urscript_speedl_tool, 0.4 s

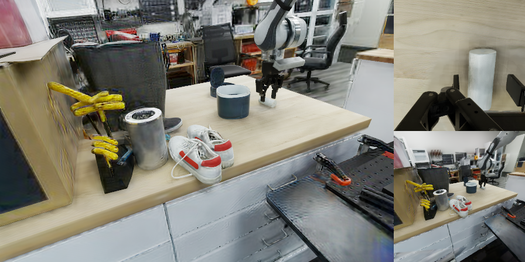R 295 349 906, 0 100 -1, -88 0 -48, 61. Camera 382, -3 48 88, 100 7 0

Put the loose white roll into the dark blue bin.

speedl(in_tool([0.004, -0.001, 0.020, 0.00, 0.00, 0.00]), a=5)
rq_move(76)
